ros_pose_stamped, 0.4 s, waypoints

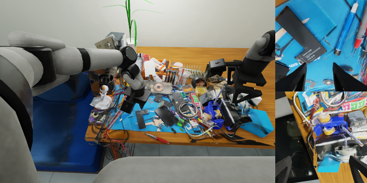R 391 -268 220, 0 0 -100, 97 -26 0, 89. L 456 63 55, -1 -1 -100, 45 89 -2, 40. Base. Camera 65 62 561, 69 0 -72, 0 -100 0
right_pose: {position: {x: 0.3908, y: -0.2680, z: 0.2195}, orientation: {x: 0.794, y: 0.608, z: 0.001, w: 0.002}}
right_gripper: {position: 0.0889}
left_pose: {position: {x: 0.4558, y: 0.0629, z: 0.0548}, orientation: {x: -0.231, y: -0.973, z: 0.007, w: 0.004}}
left_gripper: {position: 0.0400}
base: {forward: 0.0000, left: 0.0000, turn_left: 0.000}

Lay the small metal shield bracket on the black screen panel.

right_pose: {position: {x: 0.3910, y: -0.2680, z: 0.2196}, orientation: {x: 0.794, y: 0.608, z: 0.002, w: 0.002}}
left_pose: {position: {x: 0.4641, y: 0.0552, z: 0.0544}, orientation: {x: -0.090, y: -0.996, z: 0.005, w: 0.003}}
left_gripper: {position: 0.0416}
